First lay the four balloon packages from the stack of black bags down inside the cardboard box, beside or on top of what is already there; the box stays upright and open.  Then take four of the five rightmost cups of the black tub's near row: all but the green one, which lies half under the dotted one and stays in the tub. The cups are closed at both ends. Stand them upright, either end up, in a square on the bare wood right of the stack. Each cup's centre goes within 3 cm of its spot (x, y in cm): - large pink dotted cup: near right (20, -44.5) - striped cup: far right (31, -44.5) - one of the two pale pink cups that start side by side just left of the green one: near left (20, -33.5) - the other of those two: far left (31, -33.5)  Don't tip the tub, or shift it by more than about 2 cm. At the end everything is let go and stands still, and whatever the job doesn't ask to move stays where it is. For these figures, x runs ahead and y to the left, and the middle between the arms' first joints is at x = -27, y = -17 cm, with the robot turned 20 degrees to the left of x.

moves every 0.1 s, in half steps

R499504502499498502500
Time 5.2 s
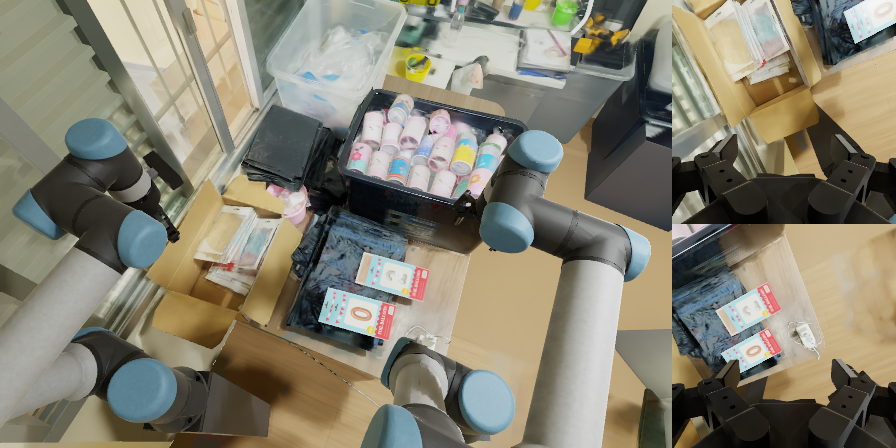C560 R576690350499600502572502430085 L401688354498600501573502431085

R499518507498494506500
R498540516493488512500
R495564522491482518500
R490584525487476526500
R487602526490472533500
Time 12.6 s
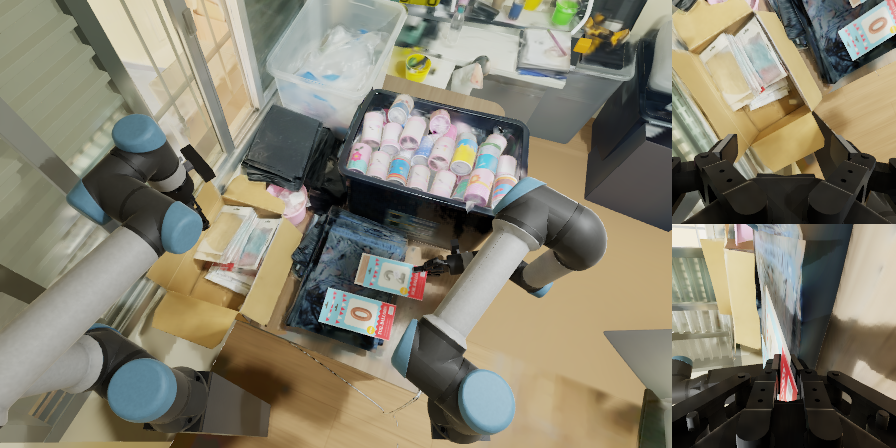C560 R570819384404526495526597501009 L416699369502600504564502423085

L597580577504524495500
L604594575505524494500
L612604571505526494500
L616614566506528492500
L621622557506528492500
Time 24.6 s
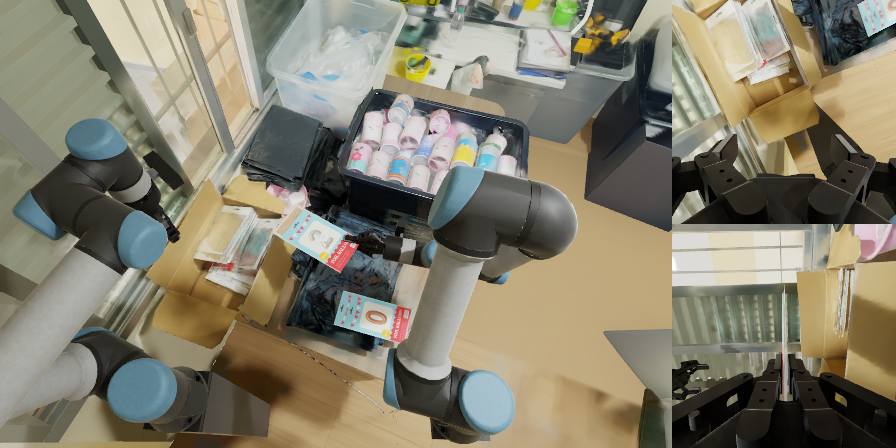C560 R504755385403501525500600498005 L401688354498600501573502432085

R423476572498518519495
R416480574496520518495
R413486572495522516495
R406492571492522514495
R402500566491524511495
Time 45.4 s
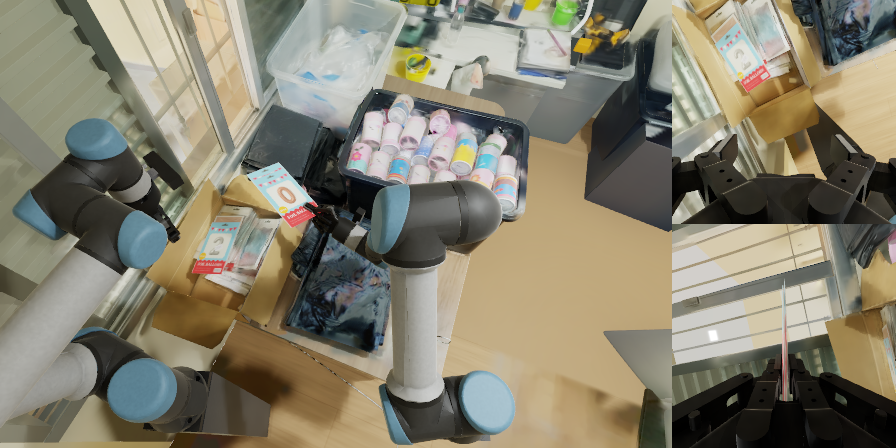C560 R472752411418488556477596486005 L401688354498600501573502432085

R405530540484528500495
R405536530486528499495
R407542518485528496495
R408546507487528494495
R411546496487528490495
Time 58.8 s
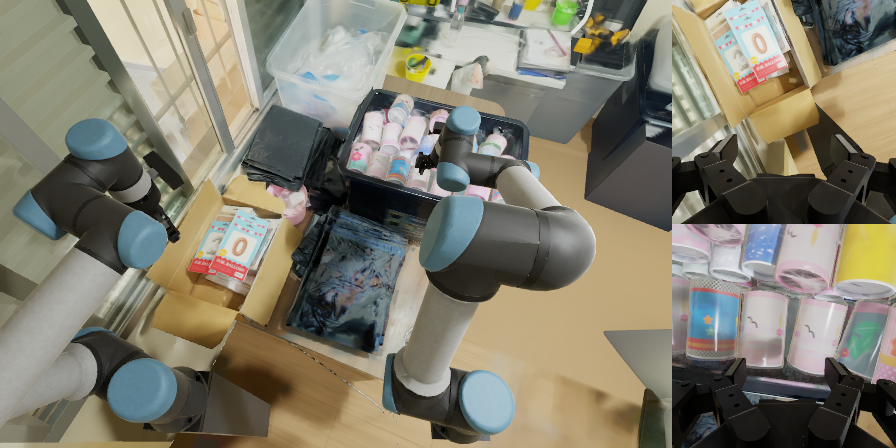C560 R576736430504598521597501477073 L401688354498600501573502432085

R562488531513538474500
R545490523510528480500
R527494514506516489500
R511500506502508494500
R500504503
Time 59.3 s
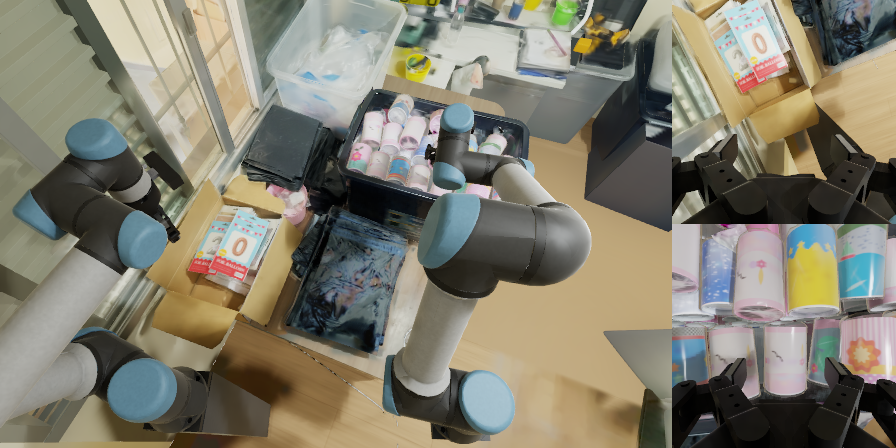C560 R584733434520595525592491461073 L401688354498600501573502432085

R499506502
R498508499
R498508499
R498508499
R500504500
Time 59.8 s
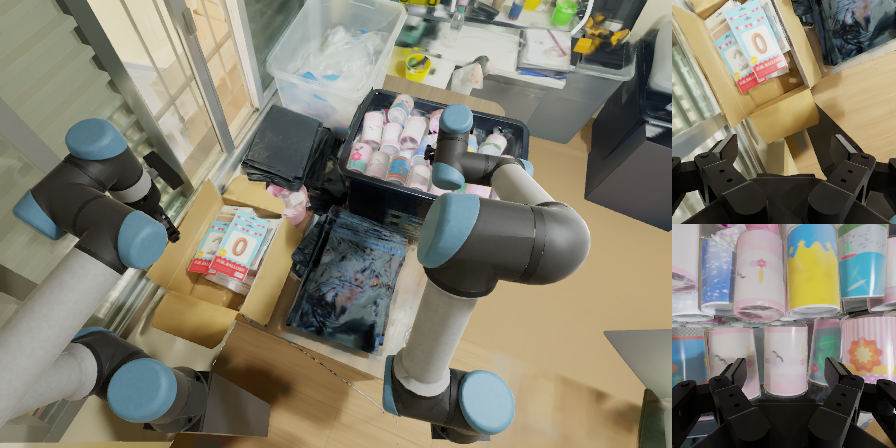C560 R584734434520595525591491461073 L401688354498600501573502432085

hold
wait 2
R500508503
R505524509506500499500
R511544519511498496500
R516562525518498494500
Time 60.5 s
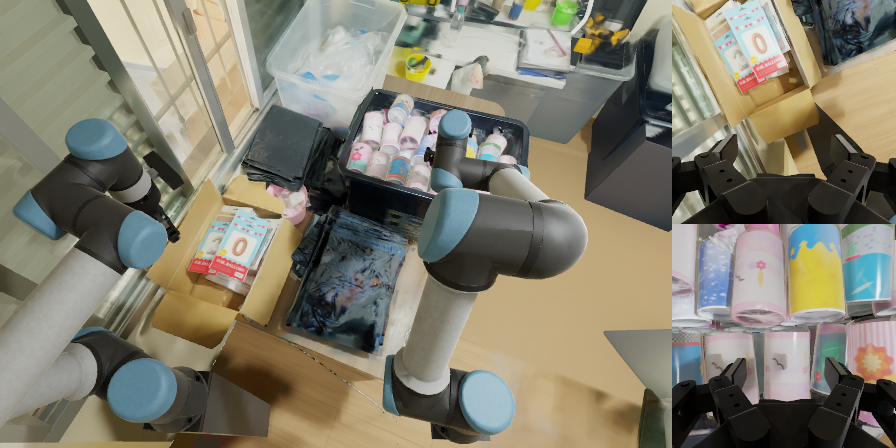C560 R585739436521593530592492461073 L401688354498600501573502432085

R517574524520498490500
R516578518523500490500
R515574510521498489500
R513564503519498492500
R510550497513498493500
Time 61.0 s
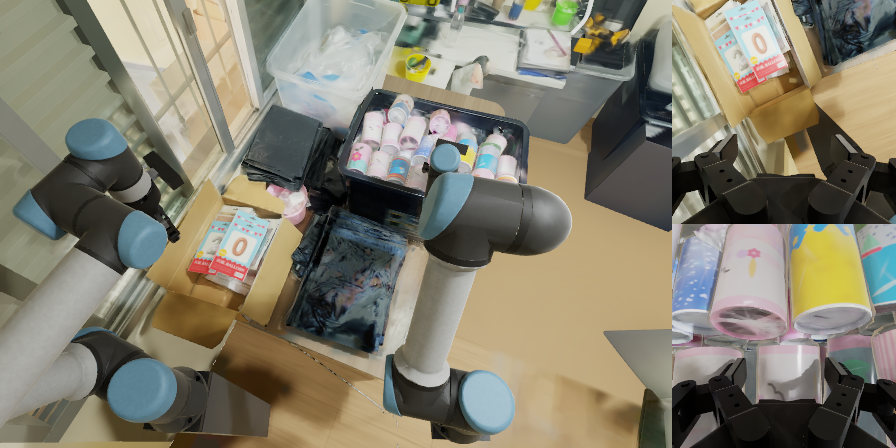C560 R589754440527585545592492461073 L401688354498600501573502432085

R507532495508500496500
R502516497
R501506496
R500504497
hold
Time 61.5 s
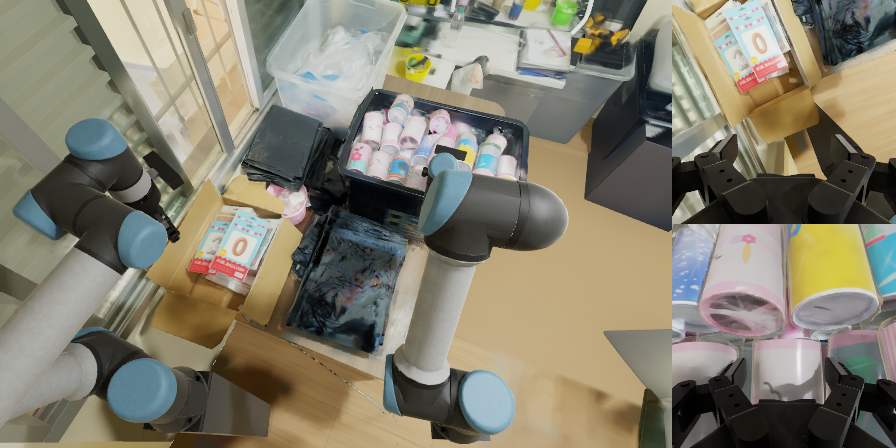C560 R589757439528583547591491460073 L401688354498600501573502432085

hold
hold
hold
R500500500500500500460
R500500500500500500460
R500498500500500500460
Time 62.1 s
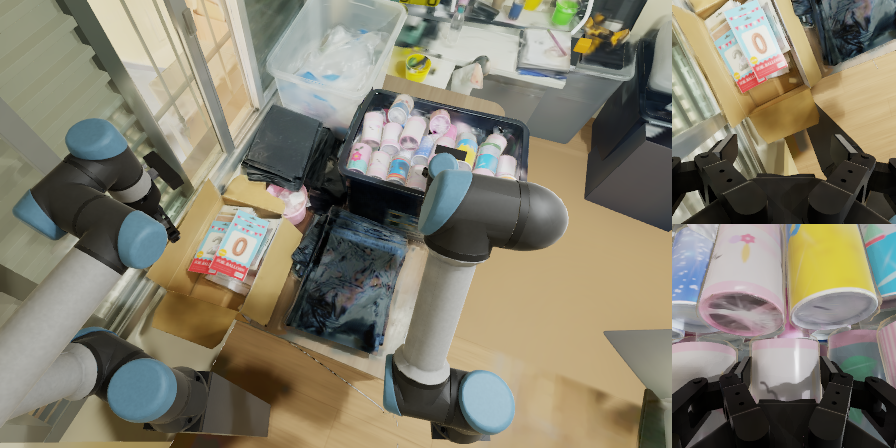C560 R589757439529583547591491460060 L401688354498600501573502432085

R500496497500500500460
R500492500500500500460
R500490500500500500460
R500446500
R500404500
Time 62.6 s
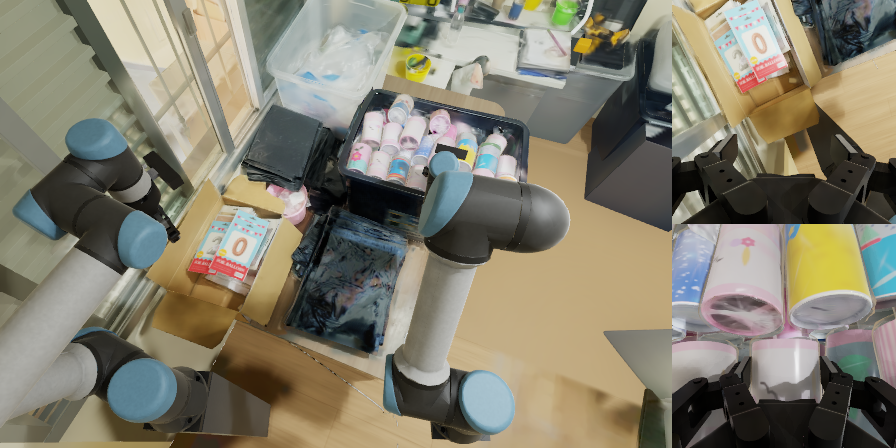C560 R589753439528584547591491460060 L401688354498600501573502432085

R502370501
R502370504
R493378479497506508490
R486388456493510515490
R476404427489516524490
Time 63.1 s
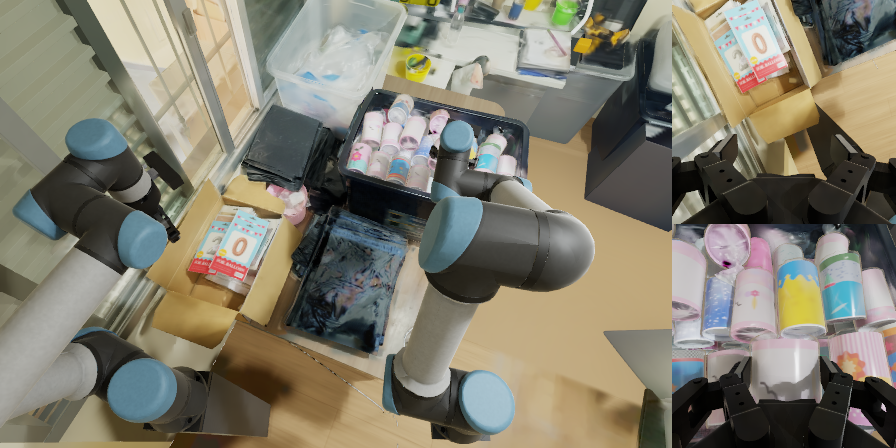C560 R587728433525587542590495457060 L401688354498600501573502432085

R473414415486518527490
R470420405484522530490
R470420405484522530490
R472422406484522530490
R471422408484520530490
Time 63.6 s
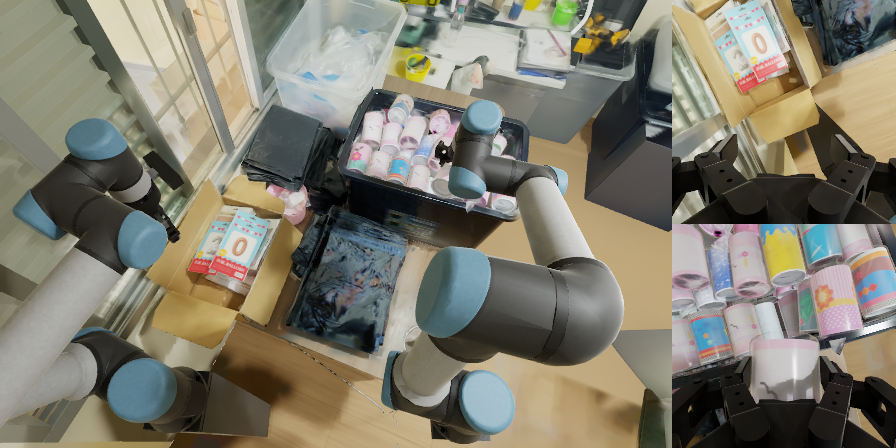C560 R580711412509596527581508443060 L401688354498600501573502432085

R482446442490512520490
R493472477497506508490
R500492503
R502494504
R500494503
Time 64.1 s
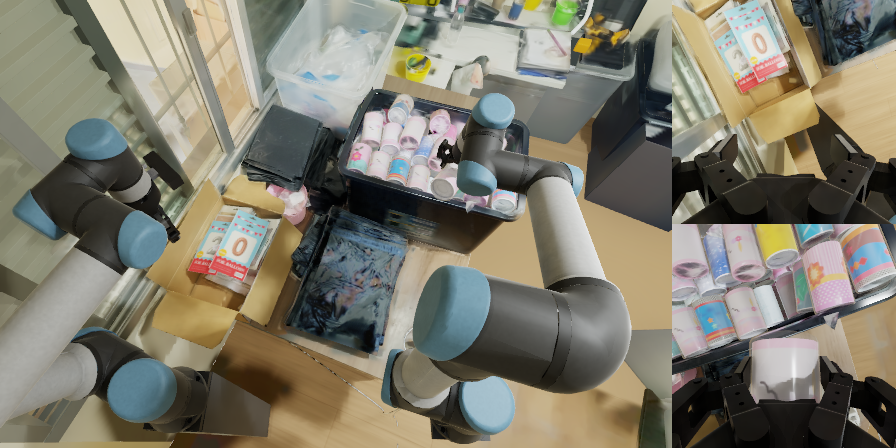C560 R579706407504597523578511439060 L401688354498600501573502432085

R502496501
R500496500
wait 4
R509528492494504508490
R528602464476514524490
R545694421454530552490
R543752371435548579490
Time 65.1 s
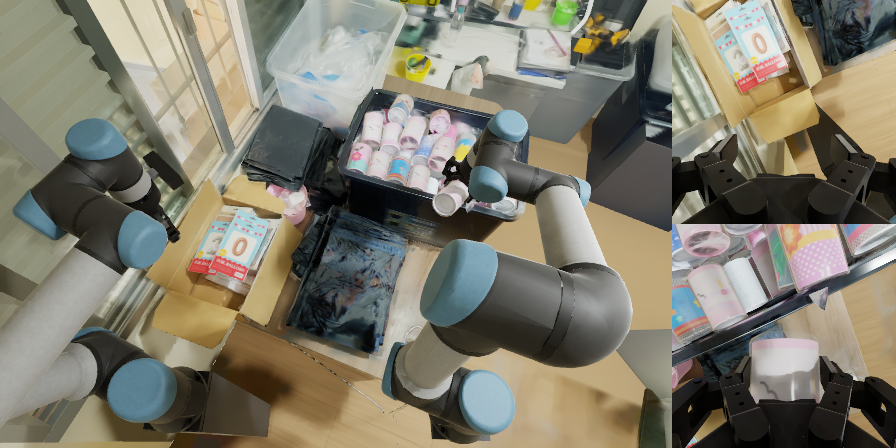C560 R584727398486599506568514428060 L401688354498600501573502432085

R521750341430566598490
R494706337435576604490
R472648361444580601490
R467590400457570583490
R475546442472548555490
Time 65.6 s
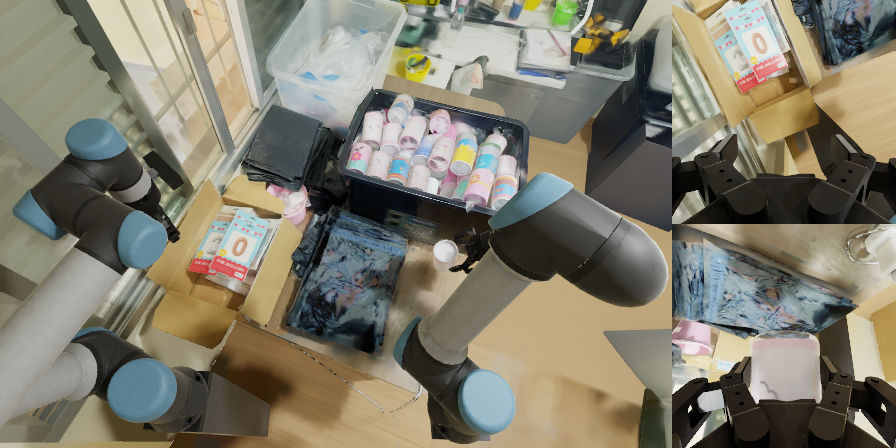C560 R582764368421561496508505400060 L401688354498600501573502432085

R487518474487522526490
R493506492497506508490
R495504496
R497504498
hold
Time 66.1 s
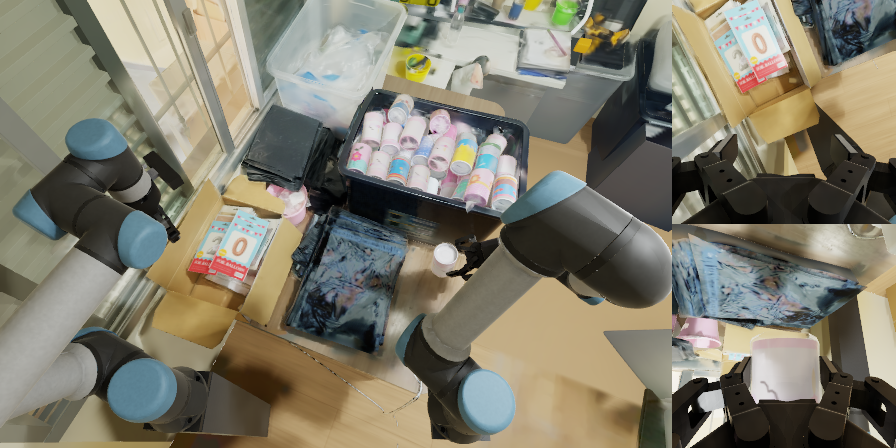C560 R581766367417555499502502400060 L401688354498600501573502432085

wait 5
R499510502
R501538506
R500578513
R496618518499500502490
R489648517
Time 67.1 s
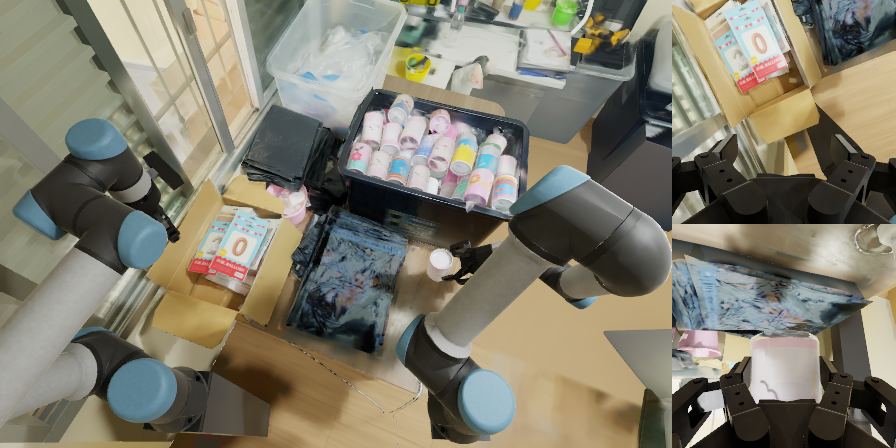C560 R581781369416555499502502400060 L401688354498600501573502432085

R480668510498502503490
R470678499
R457676489
R451664482499500502490
R449640475
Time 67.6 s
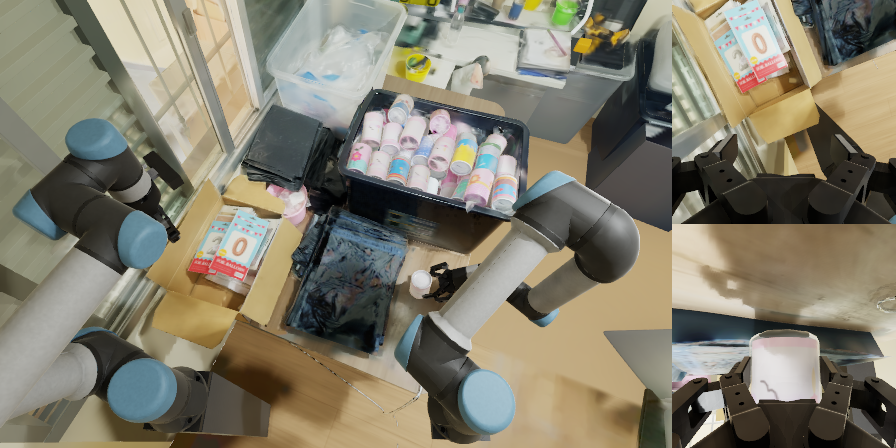C560 R572820367415553500501501400060 L401688354498600501573502432085

R457608477
R471568482
R488530493
R497506500
hold
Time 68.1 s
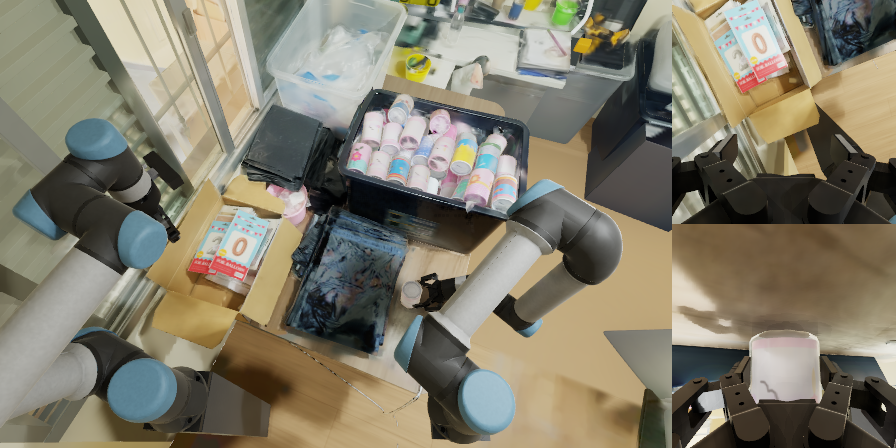C560 R568831364415553500501500400060 L401688354498600501573502432085

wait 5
R502502501500502500490
R502504501
R502506501
R500506500
R498506499
R497506498
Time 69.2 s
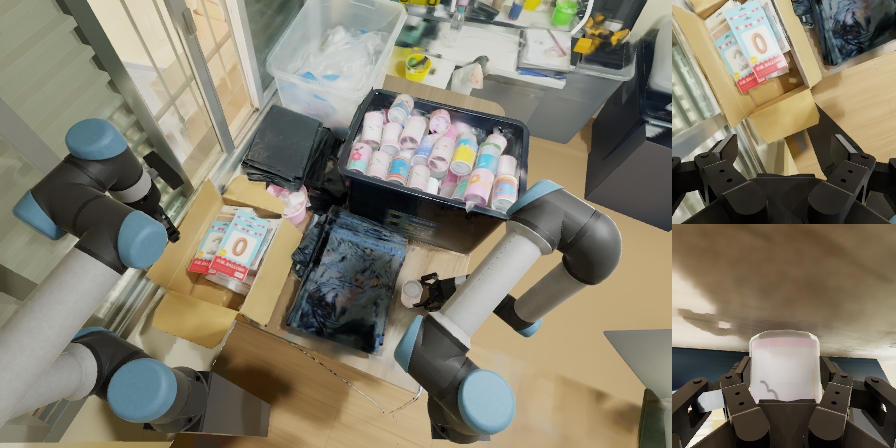C560 R568832364415553500500500400060 L401688354498600501573502432085

R497506498
R498508499
R498508499
R498508496
R500500500
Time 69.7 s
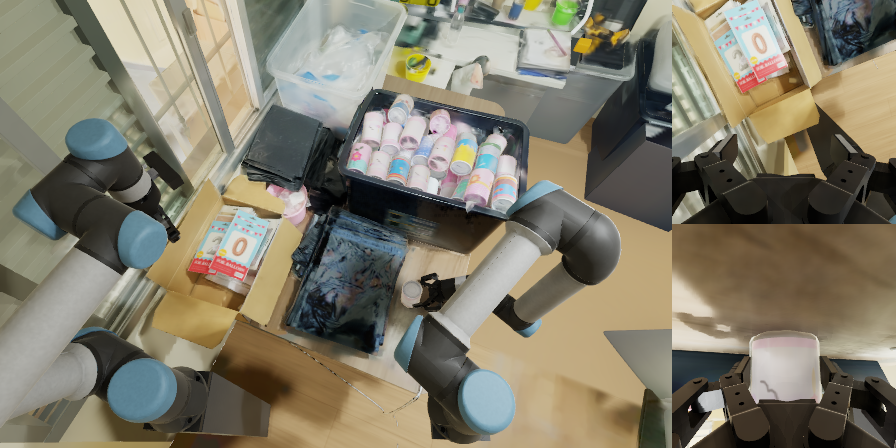C560 R568833364415553500500501400060 L401688354498600501573502432085

hold
hold
hold
hold
R498500499500500500514
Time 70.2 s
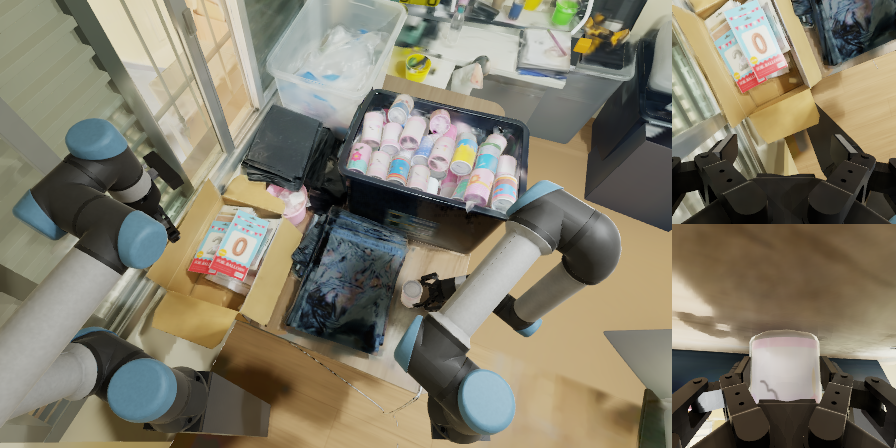C560 R568833364415553500500500400060 L401688354498600501573502432085

R498498499500500500514
R524456499500500500514
R551414500500500500507
R558378505505498497500
R544374509511494493500
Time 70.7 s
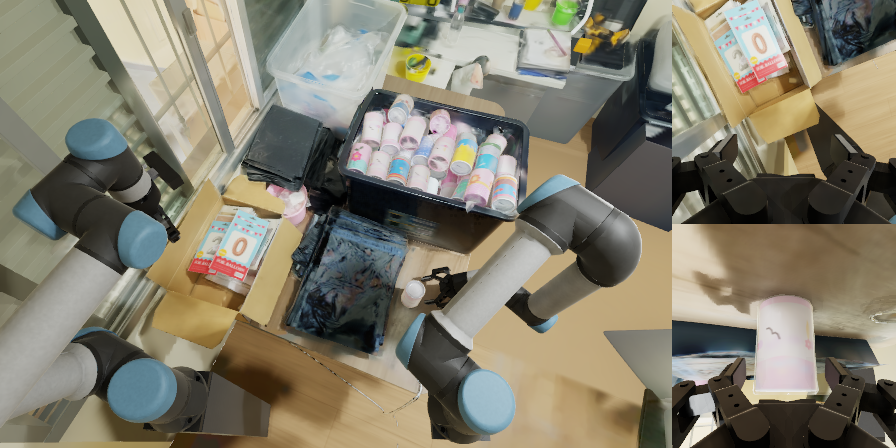C560 R575818365416554500501502400074 L401688354498600501573502432085

R509372515521488486500
R488372521528484481500
R466374527533480475500
R462374529533480475500
R461374527534480476500
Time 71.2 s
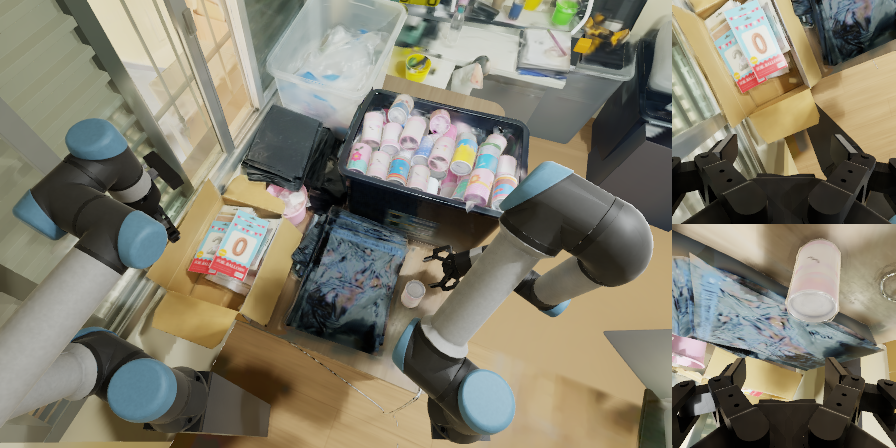C560 R571789370425567503516522404074 L401688354498600501573502432085

R461376527533480478500
R462376529534480476500
R459376529534480476500
R461374527534480476500
R461374527534480476500
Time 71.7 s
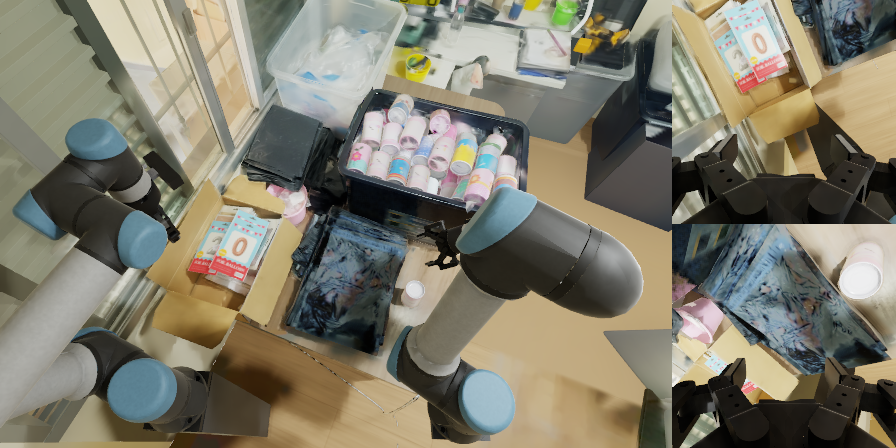C560 R563761377438577512536542417074 L401688354498600501573502432085

R461374527534480476500
R461376527534480476500
R474422517520486485500
R489466507508494493500
hold
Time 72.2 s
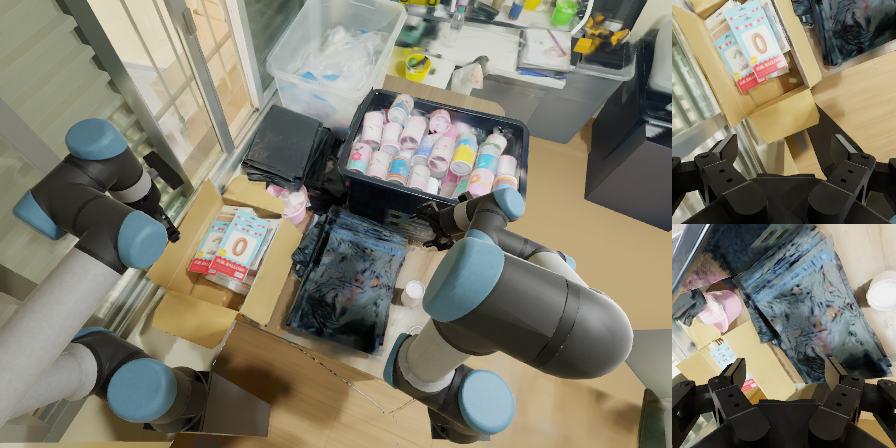C560 R557743381446582519550550429074 L401688354498600501573502432085

hold
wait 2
R513496523507496495500
R542490586521486486500
R576484665541476474500
R598482725554468464500
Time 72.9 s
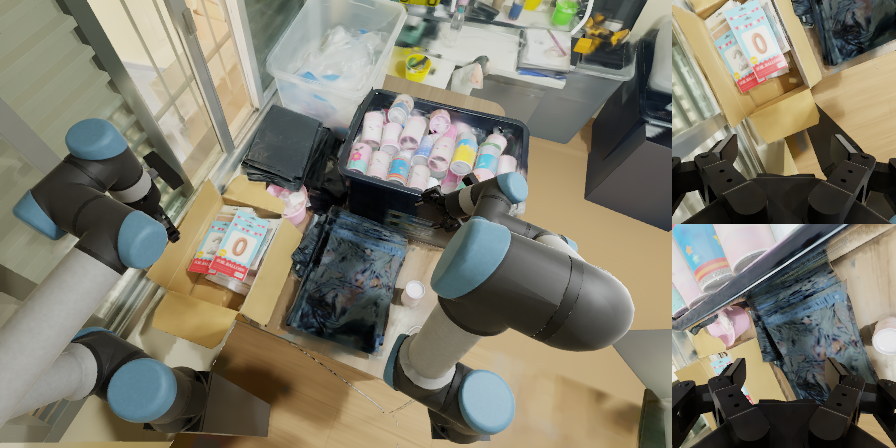C560 R566740400453583528562554443074 L401688354498600501573502432085

R598484738558466459500
R579490710550470463500
R549496641533480475500
R521500567514490488500
R505502517
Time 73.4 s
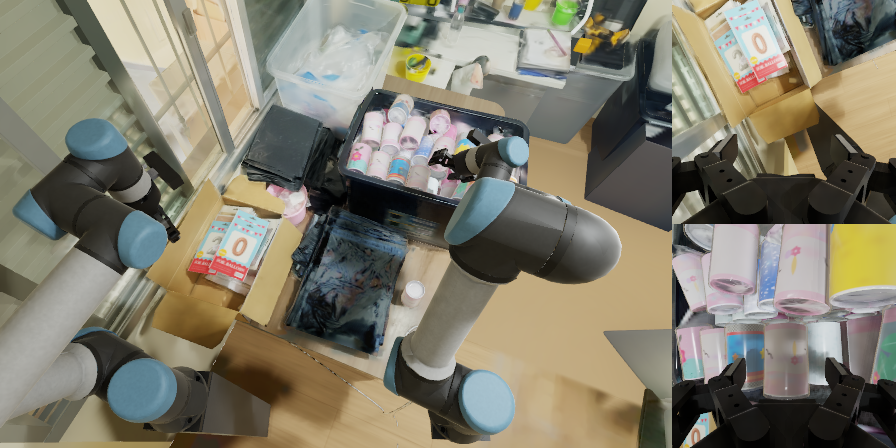C560 R579738435464582545581551471074 L401688354498600501573502432085

hold
hold
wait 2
R489528511
R461586533500496500500
R433640549497494500500
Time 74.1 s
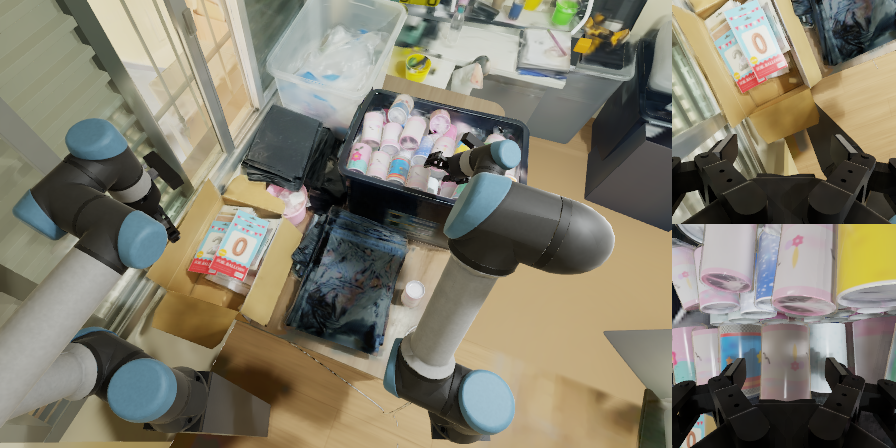C560 R575747438463582544581551473074 L401688354498600501573502432085

R435632540497494500500
R464572520
R491520505
hold
hold
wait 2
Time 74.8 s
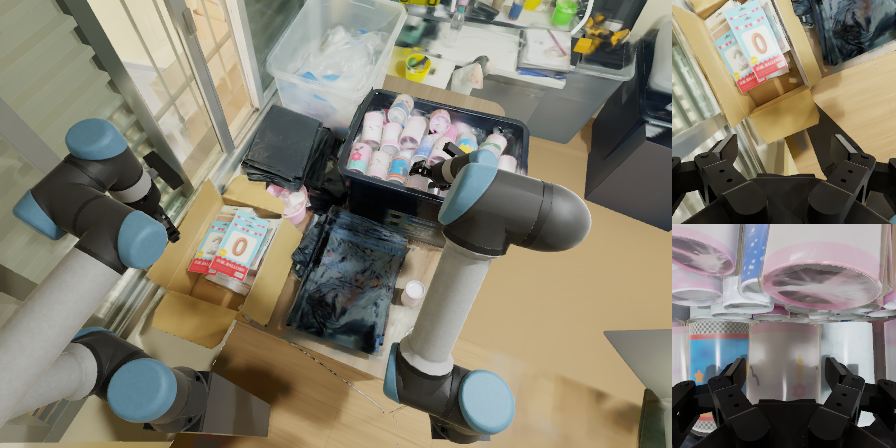C560 R569760442462582543582551473074 L401688354498600501573502432085

R500500500500500500460
R500498500500500500460
R500498500500500500460
R500494497500500500460
R500494497500500500460
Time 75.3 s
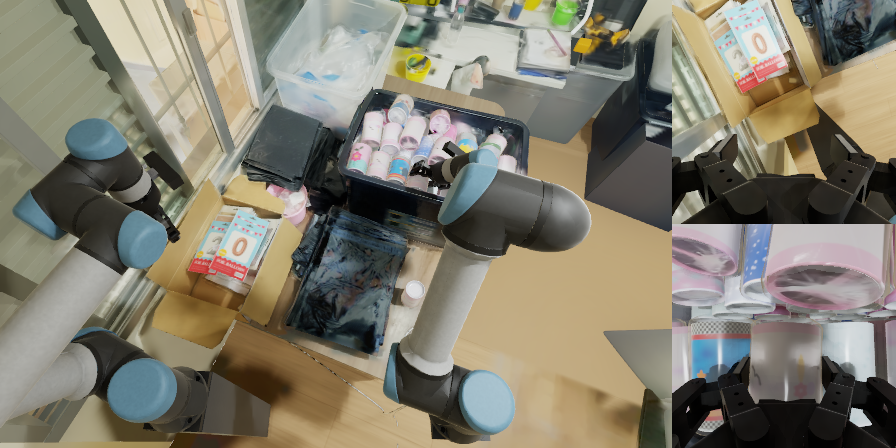C560 R569759442462582543582551474062 L401688354498600501573502432085

R500488497500500500460
R507444495
R513400493
R519362492
R519364492
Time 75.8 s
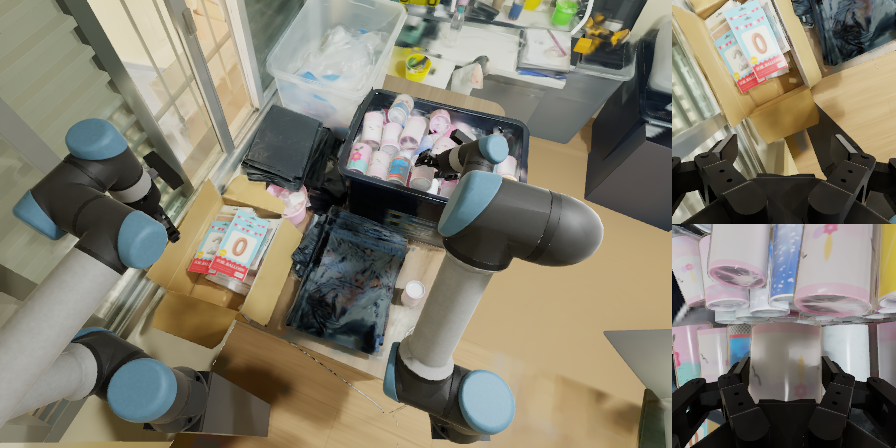C560 R571743441462582542582551473062 L401688354498600501573502432085

R507376465494508508490
R496388438485514516490
R484404411474520523490
R480412403473520525490
R478418396472522526490
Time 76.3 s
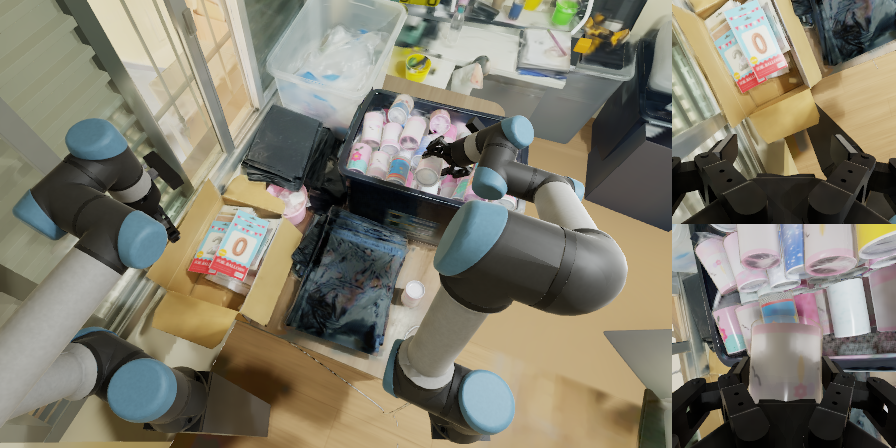C560 R569720425455583534570556455062 L401688354498600501573502432085

R479416397473522525490
R488446434482514516490
R495476471492506507490
hold
hold
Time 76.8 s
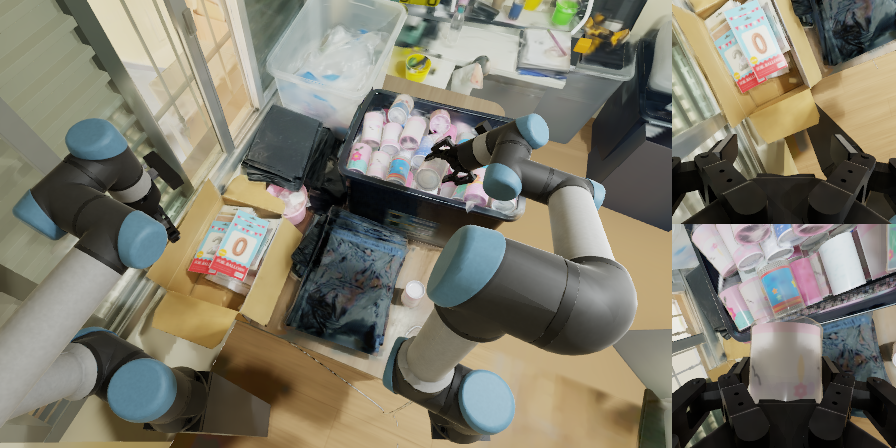C560 R567712414450582529561557445062 L401688354498600501573502432085

hold
R515542478487512510490
R548640423452538538490
R569734348409570573490
R548676378427554560490
R522652359423562569490
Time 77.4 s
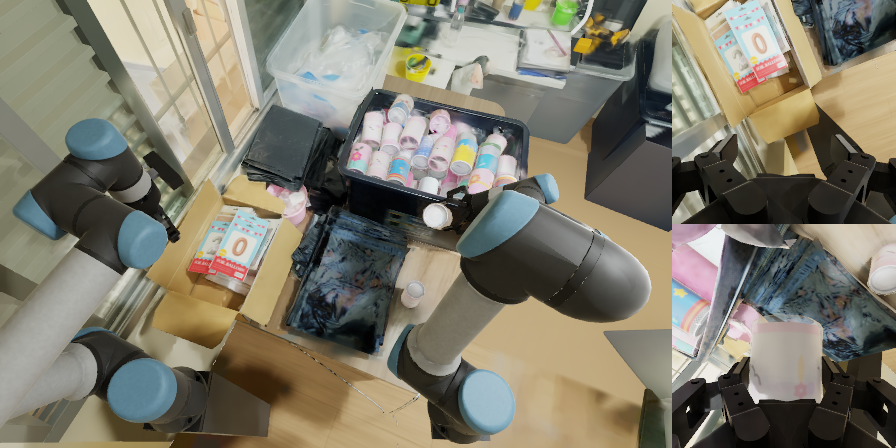C560 R576744393430570515518538409062 L401688354498600501573502432085

R495620361426562571490
R490614357423566575490
R488542437463530537490
R497508485490508510490
hold
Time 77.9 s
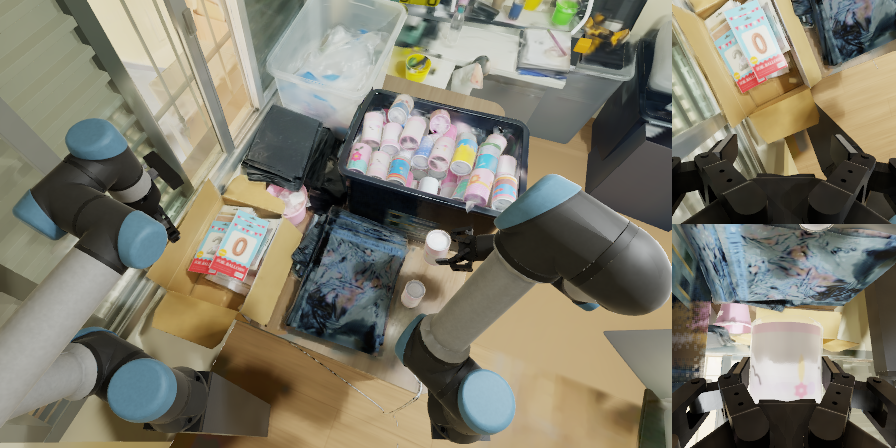C560 R575759375414548517481503402062 L401688354498600501573502432085

hold
hold
hold
R502510504
R512534517
R523570536
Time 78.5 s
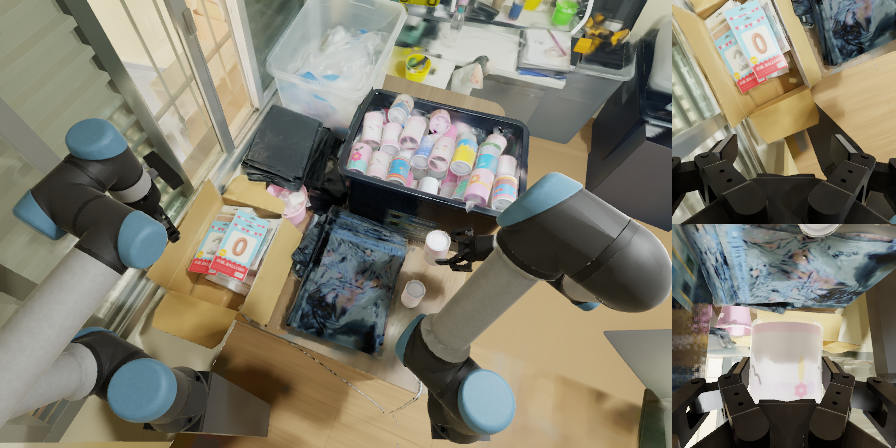C560 R576762376414548518481503402062 L401688354498600501573502432085

R529608551499502502490
R527642557
R521668555
R510686549499500502490
R499694537
